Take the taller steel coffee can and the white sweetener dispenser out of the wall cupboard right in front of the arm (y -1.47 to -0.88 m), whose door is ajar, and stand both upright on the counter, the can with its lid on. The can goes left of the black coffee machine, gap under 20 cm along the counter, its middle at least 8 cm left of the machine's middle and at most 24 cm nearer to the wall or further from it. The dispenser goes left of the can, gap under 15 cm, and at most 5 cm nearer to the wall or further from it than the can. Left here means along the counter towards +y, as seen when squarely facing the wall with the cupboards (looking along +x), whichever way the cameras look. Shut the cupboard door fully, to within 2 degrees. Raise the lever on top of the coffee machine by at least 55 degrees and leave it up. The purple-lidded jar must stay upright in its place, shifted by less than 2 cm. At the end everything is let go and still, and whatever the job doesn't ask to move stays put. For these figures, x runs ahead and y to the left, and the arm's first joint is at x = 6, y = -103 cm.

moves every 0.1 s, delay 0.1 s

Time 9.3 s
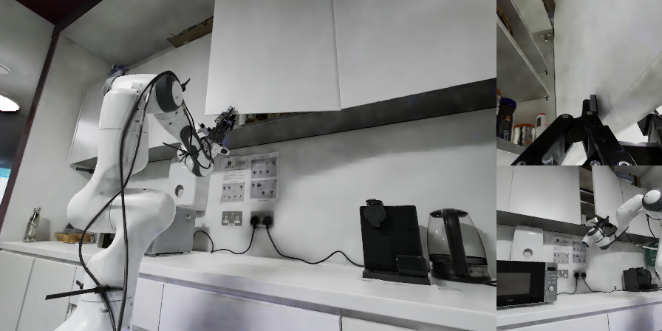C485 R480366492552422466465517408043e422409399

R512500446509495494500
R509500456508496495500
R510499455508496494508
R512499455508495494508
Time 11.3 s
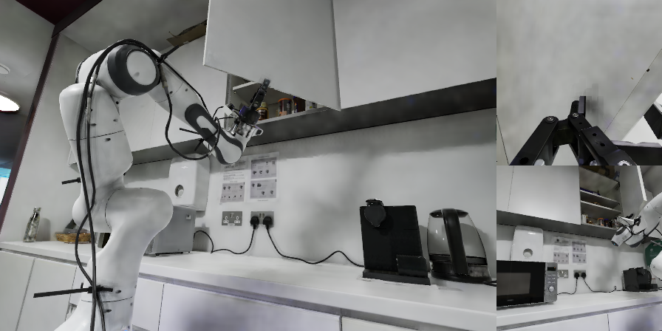C485 R515366435543424450505557418064e419415371

R532488479509490488500
R535488482509489488500e500492521
R538488484509488488500e500491526
R534488487508490489500
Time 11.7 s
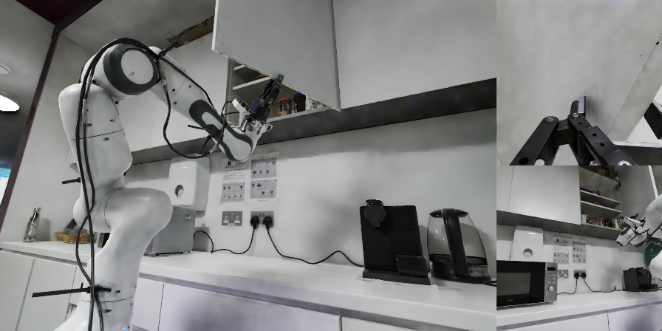C485 R524365429542425449517562423064e420415371

R538489488509490489500
R541490489509489488500
R534490493508491490500
R533490494507492490500e509491533
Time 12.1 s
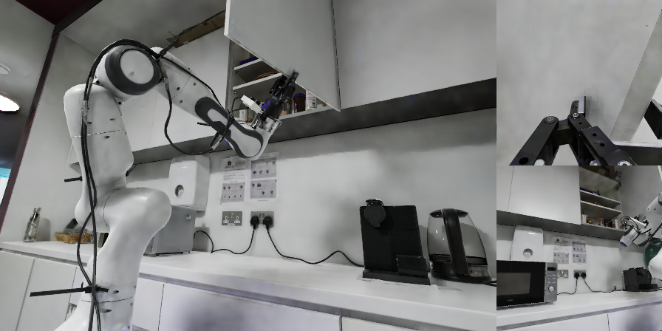C485 R534365424541425448531565430064e420413375

R530489496507492490500e509491533
R526490497506493491500
R525492498506494492500
R523492500506495493500
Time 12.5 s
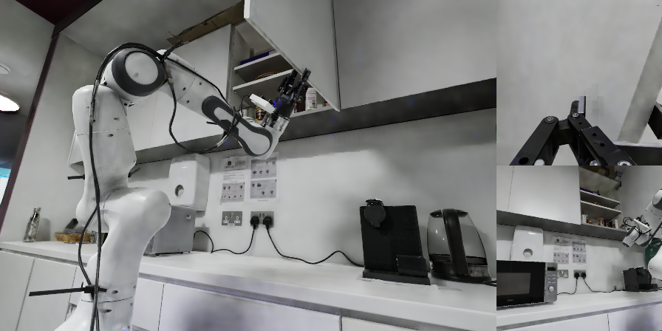C485 R542364422540424448540565436064e423412380

R520492501506495494500
R517492502506496494500
R514492502506496495500
R513492501505497495500
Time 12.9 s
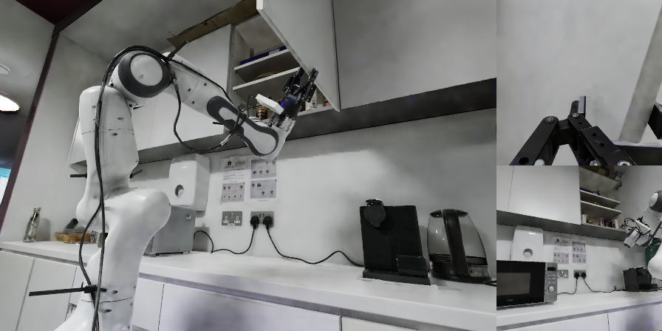C485 R547364422540424448546565439064e425411384

R513493500505497496500e505496523
R513494499506497496500e505497523
R511494499505498496500
R508494500505499497500
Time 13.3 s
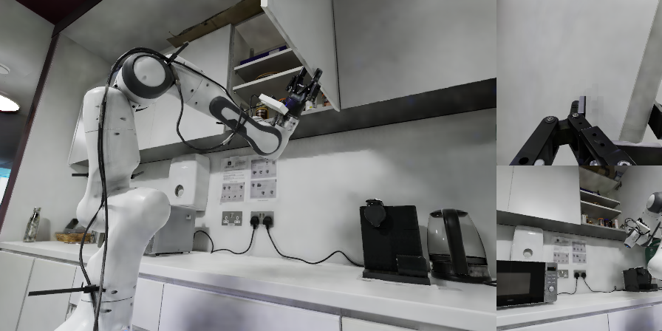C485 R550364422539424448549565442064e426410387

R505495501504499497500
R504495500504499498500
R503495500504499498500
R502495499504499498500
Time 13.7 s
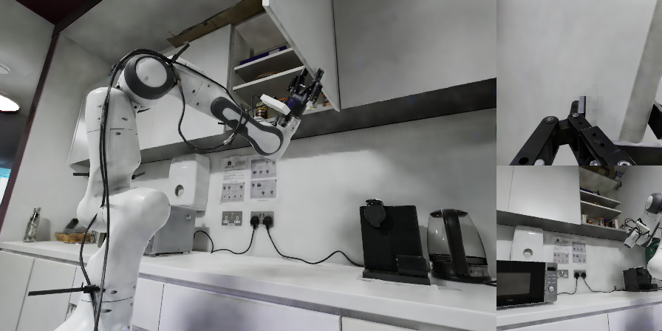C485 R551364422539424448550565443064e426410388

R502495500503500498500
R502497501
R501499501
hold
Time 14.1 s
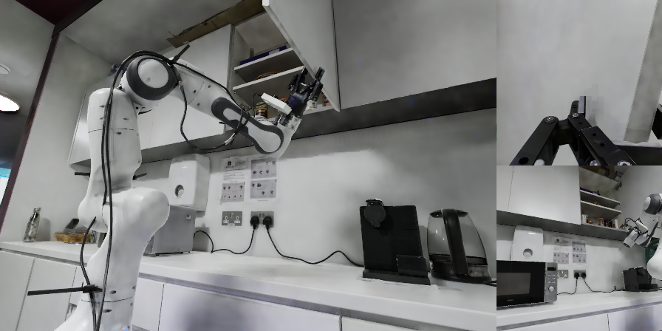C485 R552363422538425446551566445064e427410391

hold
R499500498
R498500498
R498500499
R498500499
R498500499
R498500499
R498500499
R493512507500500500516
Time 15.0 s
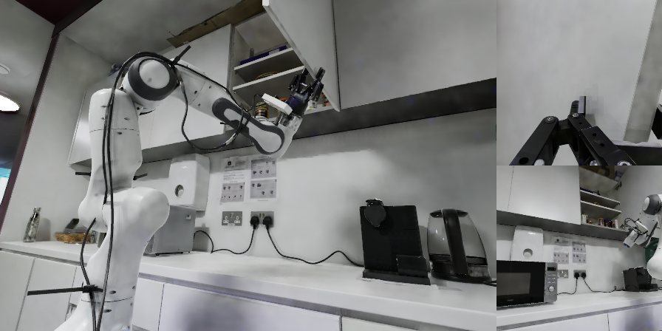C485 R552362422538425446551566445064e427410392

R487524515500500500516
R482535521500500500512
R485531518
R483528524497499503508
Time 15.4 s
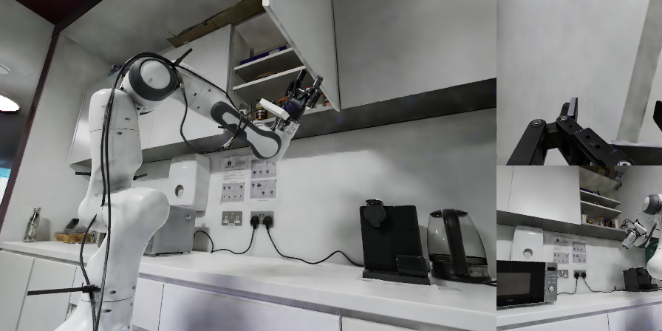C485 R549369426538425446551566444079e426410392

R481523529494499505508
R483517522495500504506
R480505525490500508500
R478493528486500512500
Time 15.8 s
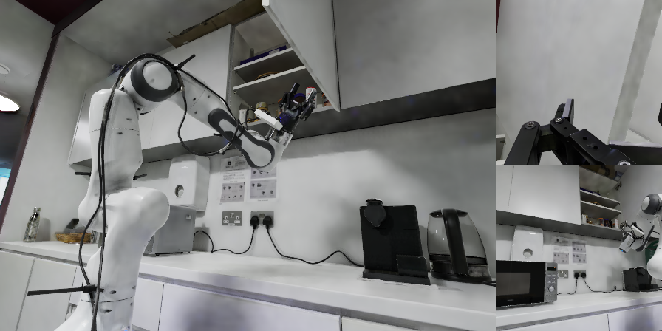C485 R546374434541424450550565443087e426410392

R476484533481499515500
R474480536478497517500
R474479536477497518500e467509459
R473481536476497518500e468510462
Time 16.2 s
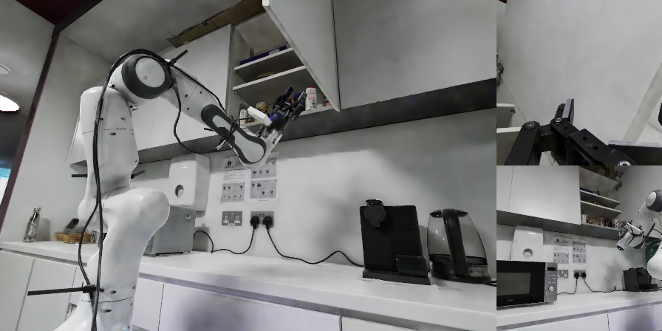C485 R542369445553424462542562434087e421410386

R473482537475498517500
R475484536475498516500
R478486535476498517500
R480486535477499517500
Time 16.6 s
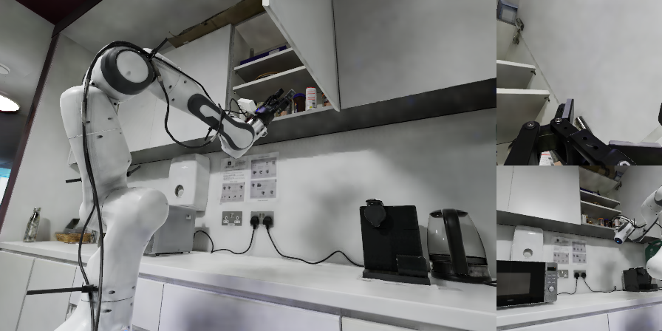C485 R534362459568429484534550421087e413413377

R481484536477499517500
R482482538477499517500
R483481539477499517500
R483481541478498517500
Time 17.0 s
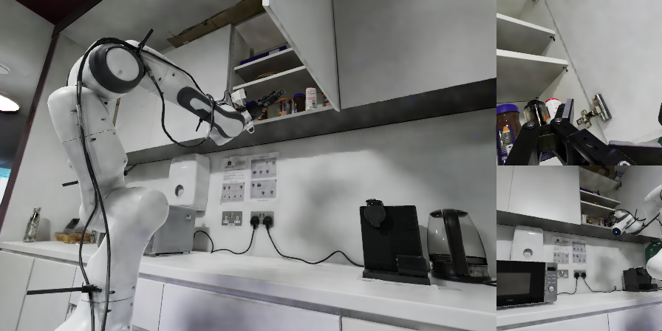C485 R528358468579438498529539413087e410415373

R485481543478497517500
R488481546479496516500
R494486537484497512500
R498487540485497510500
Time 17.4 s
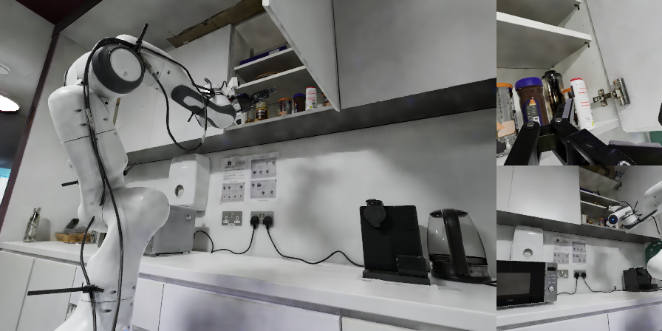C485 R522352479588454512527526407087e410415373

R501489546484496511500
R502489544485496510500
R503487548486494510500
R504486551486493510500
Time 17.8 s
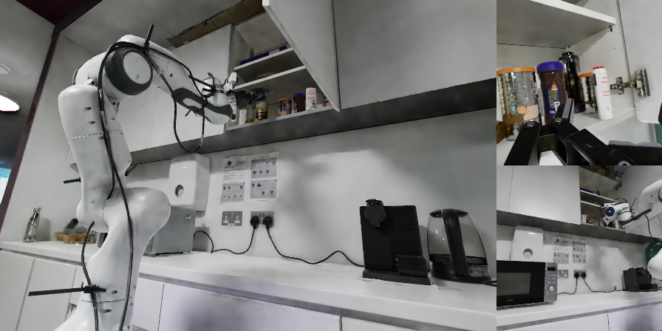C485 R519349489591466521528517406087e414413377

R505487552486493510500
R506486554487492509500
R507486556487492509500
R508487555488492508500
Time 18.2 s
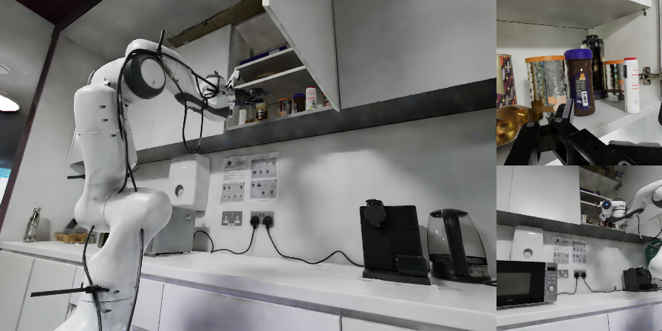C485 R518346502592479532535510407087e419411385

R508488545490494506500
R507489541491495505500
R506490536492495504500
R505491532493495503500
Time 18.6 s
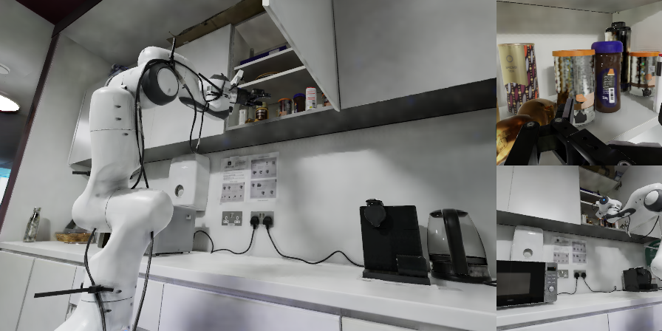C485 R519344514591490540540506409087e423409394

R505492528493496502500
R505493525494497502500
R505494521495498502500
R505495519495498501500
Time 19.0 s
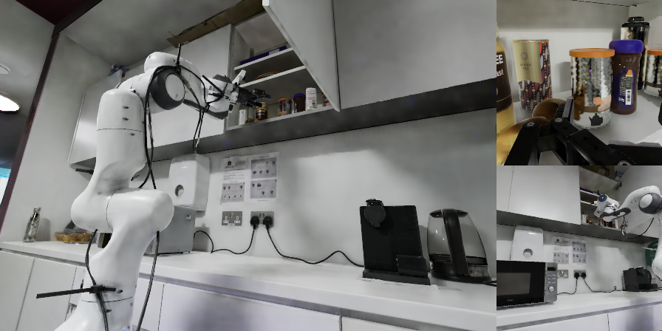C485 R519342521590496544545503411087e426409401

R505496517495499501500
R504497516495499501500
R504498516495499501500
R504499513496499501500
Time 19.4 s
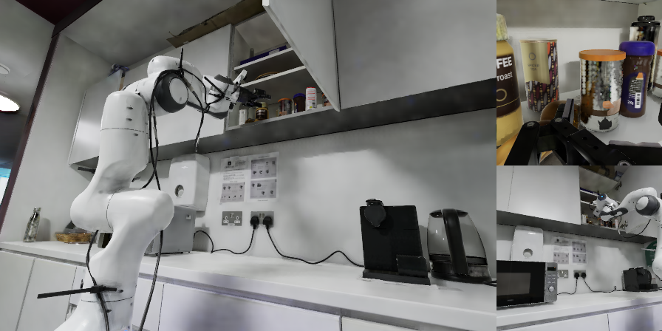C485 R519341524588498547547502412087e427409405

R504500510497500501500
R504501507497501500500
R504502505497501500500
R504502504497501500500
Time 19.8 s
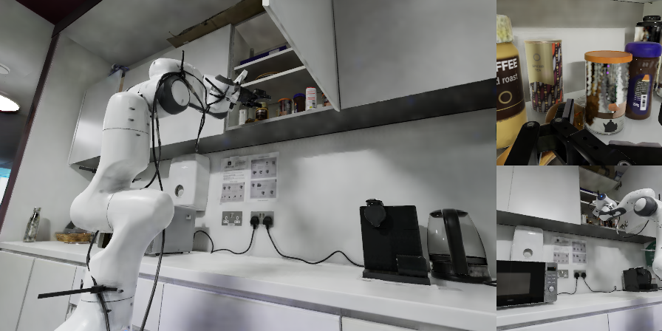C485 R519340526588499547547502412087e428409407

R504502503497501500500
R503502503
R502502502
R501502501
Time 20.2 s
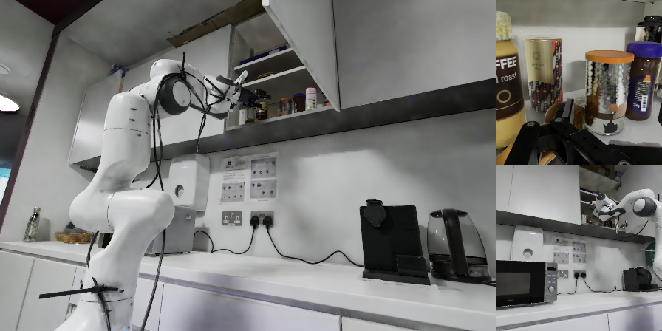C485 R520340527588500547547500412087e428410408

hold
hold
hold
hold
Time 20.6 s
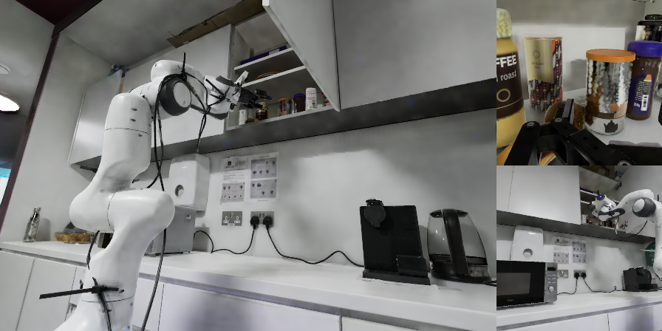C485 R520341527589500546546500411087e428410409

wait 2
R513500505
R527500511
R526499511
R532496517
R535494520501499497500
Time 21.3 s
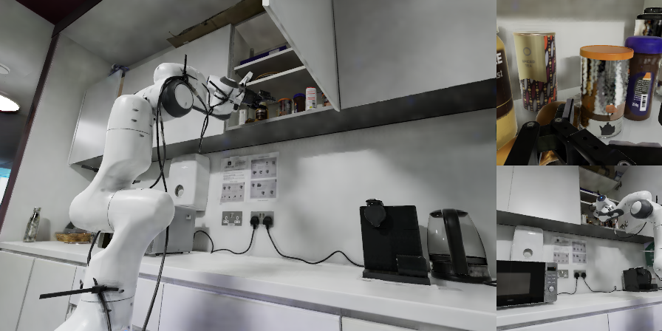C485 R526342528589503546546500411087e430410412

R530492517501499496500
R532491517501500496500
R530491517501500496500
R528491516501500496500
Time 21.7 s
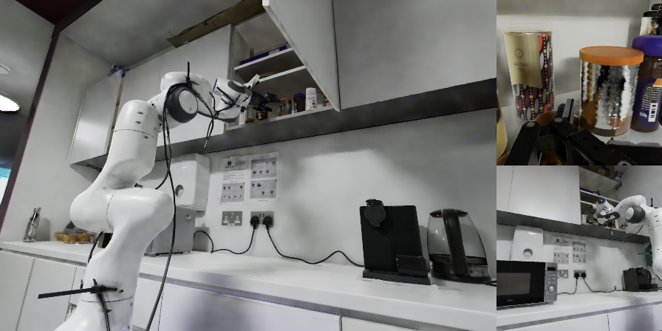C485 R534343532588504547547500412087e433412420

R527491515502500496500
R524491512502500496500
R518491508502500496500
R516491506502500496500
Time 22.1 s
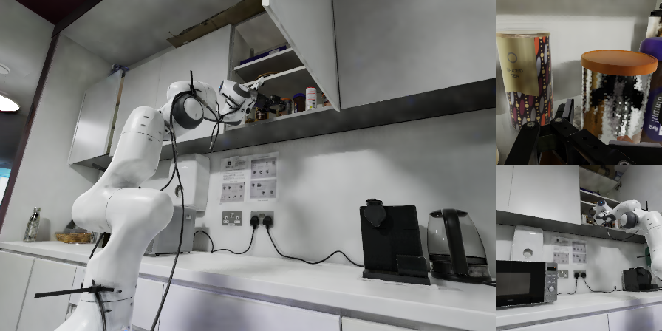C485 R540343536588504547547500412087e437415428

R514492505502500496500
R515493504501500497500
R516494504501500497500
R517494504501500497500
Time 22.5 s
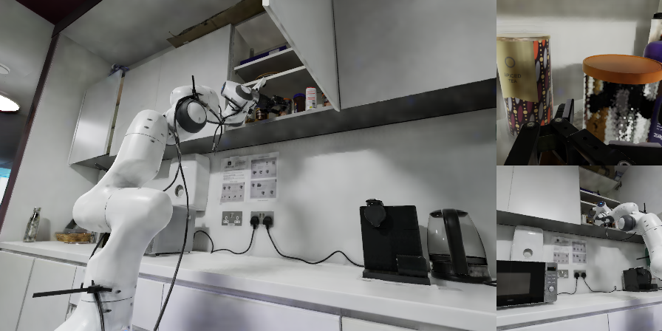C485 R542342538588503547547500412087e439417432

R516495504502501497500
R513495502502501497500
R510496501
R508496499
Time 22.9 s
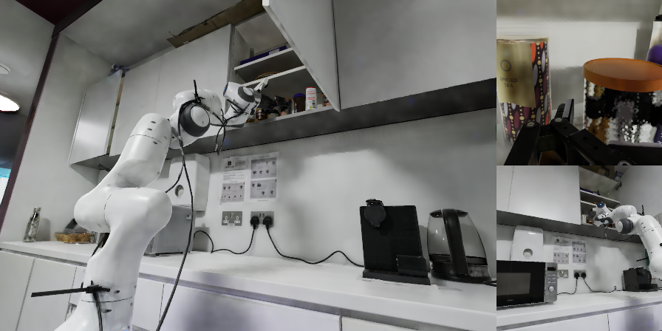C485 R545342539588502547547499412087e441419435

R508496498
R508496497
R508497497
R507498498
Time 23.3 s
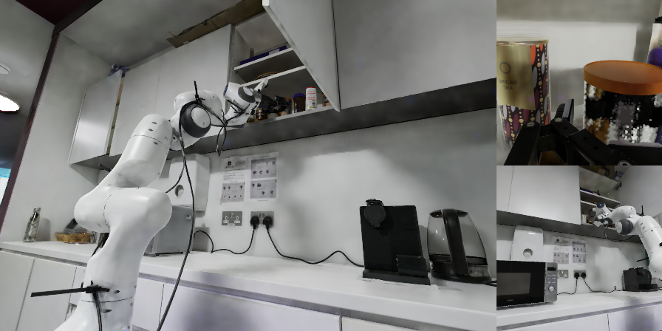C485 R545341539589501546546499411087e442420436

R504499500
hold
hold
hold
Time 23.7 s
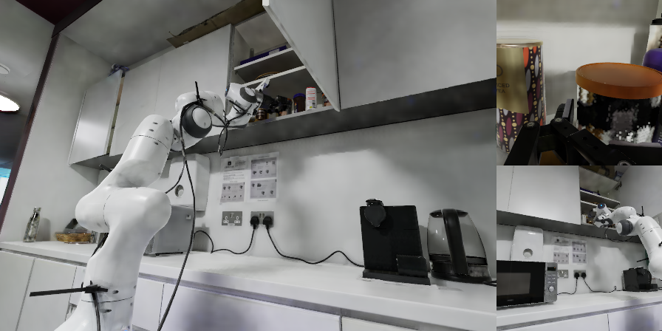C485 R547341539589500546546499411087e443420436

hold
hold
hold
hold
R500500499500500501460
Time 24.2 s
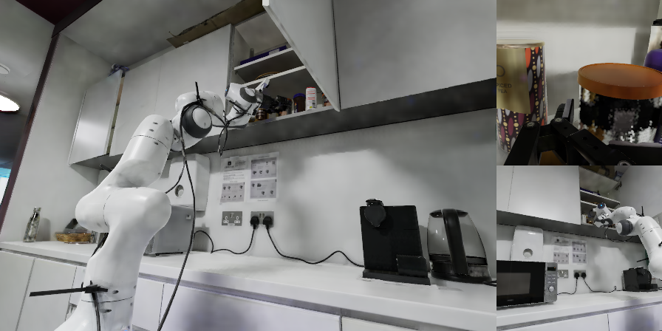C485 R547341539588500547547499412087e443420436

R500500499500500501460
R500500499500500501460
R500500499500500500460
R500501499500500500460
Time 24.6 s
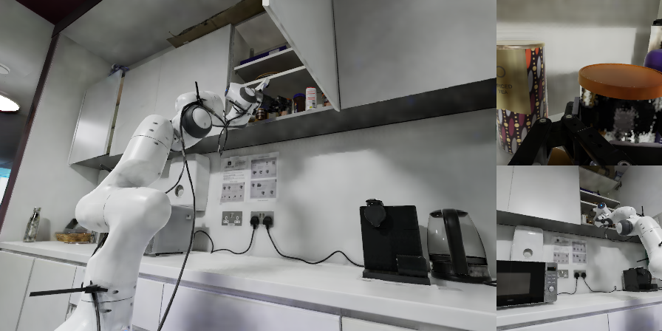C485 R546340539588500547547500412073e443420436

R500501499500500500460
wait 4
R499497498
R498493496
R497489494
R496486493
R496488494
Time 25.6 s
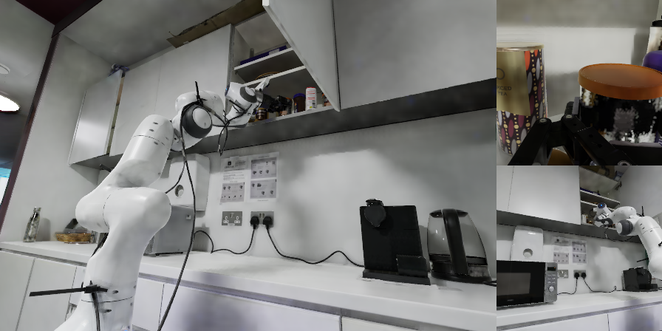C485 R546339539588499547547501412073e443420436

R497491496
R498495499
R498497500
R499497501
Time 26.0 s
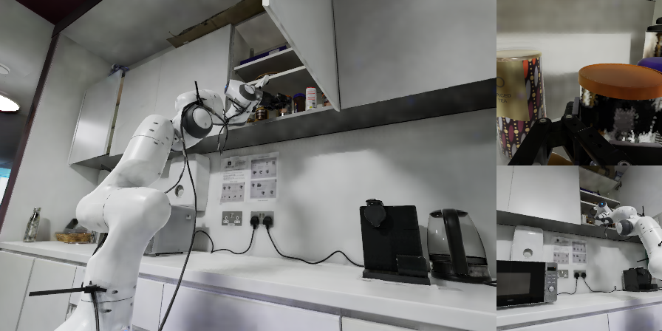C485 R546337537588499547547502412073e444421436

R499498501
R499497501
R499498501
hold
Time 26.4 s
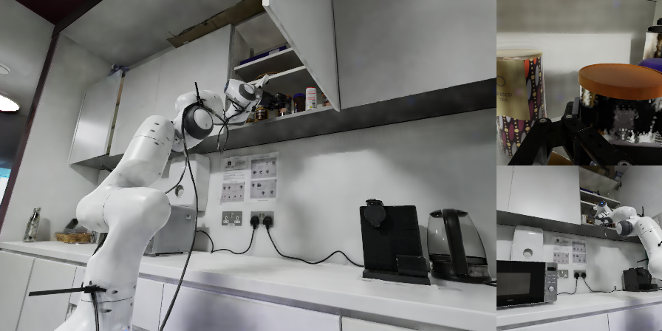C485 R546337537588500547547500412073e444421437

hold
hold
R493500486
R485500474
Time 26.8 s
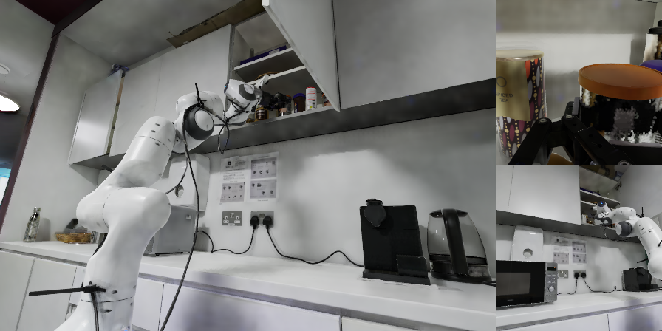C485 R546337537588500547547500412073e444421437

R477500462
R477503466
R474508463500497503490
R473513462500497503490
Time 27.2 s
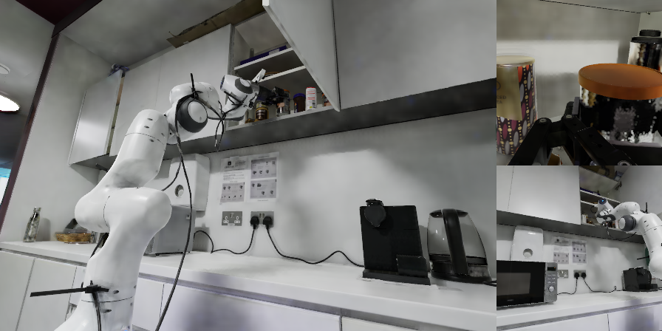C485 R542333529590498544544498410073e439416429

R471516460500497503490
R474518470501496503490
R472519468501496503490
R470519466500496502490
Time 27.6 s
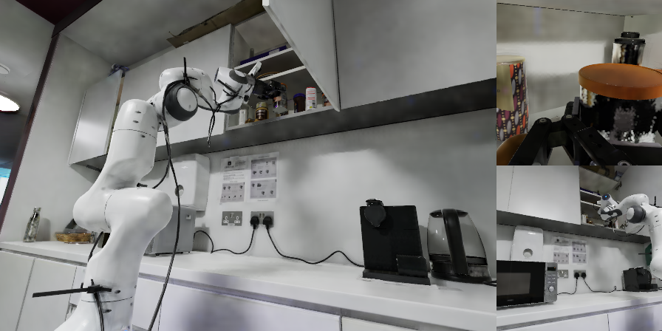C485 R536332519590499544544498410073e433411416

R468519461500497502490
R472519469500497502490
R474526467501498503490
R475533466
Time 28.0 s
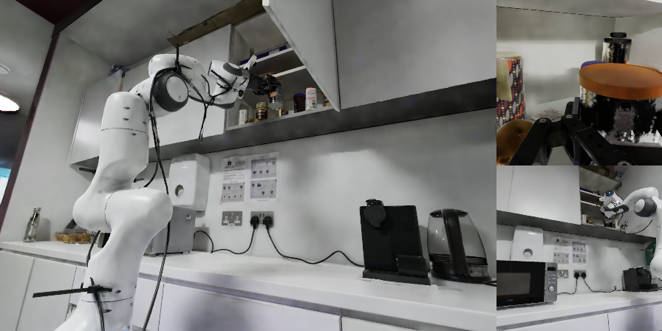C485 R530331509589498545545498411073e428409403

R479534471
R486544476500501502490
R493554481500503502490
R498560486500504501490
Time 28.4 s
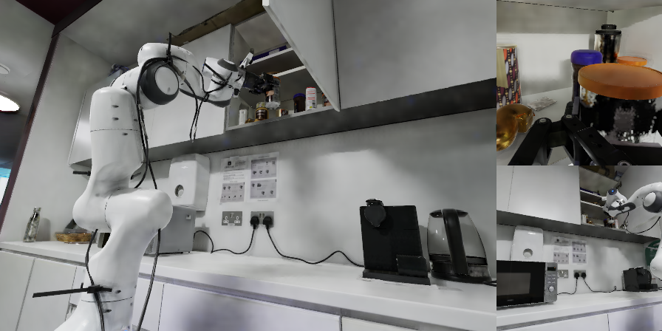C485 R526337501590499544544499410073e424409393

R501564489501504501490
R502564490501504501490
R501563490502503500490
R498550491
